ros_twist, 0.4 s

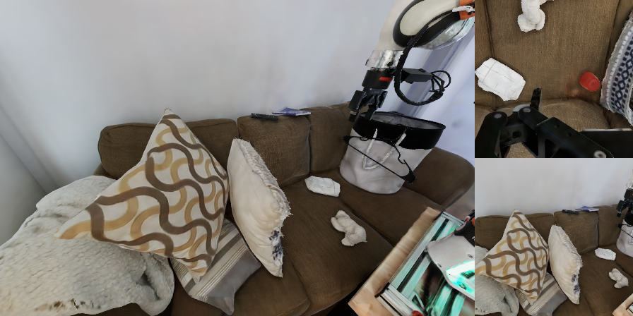R 417 -31 577, -6 3 -100, 11 99 3, 89. Camera 141 673 791, 69 -45 -56, -51 -86 6

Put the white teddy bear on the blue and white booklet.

twist: {linear: {x: 0.007, y: -0.120, z: -0.319}, angular: {x: 0.08, y: 0.49, z: -0.10}}
gripper: {position: 0.089}
